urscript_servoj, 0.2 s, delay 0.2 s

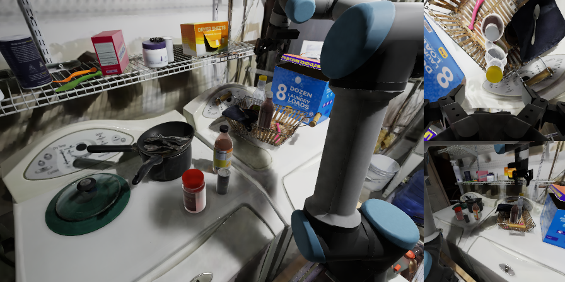R joints -213 -75 71 -99 -87 169, 628 -239 308, 23 -9 -97, 38 92 0, 82. Camera 16 514 561, 65 -49 -59, -59 -81 2
servoj([-3.7240, -1.3104, 1.2314, -1.7353, -1.5213, 2.9570])
rq_move(9)

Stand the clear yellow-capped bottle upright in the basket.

servoj([-3.7255, -1.3145, 1.2184, -1.7174, -1.5187, 2.9467])
rq_move(0)
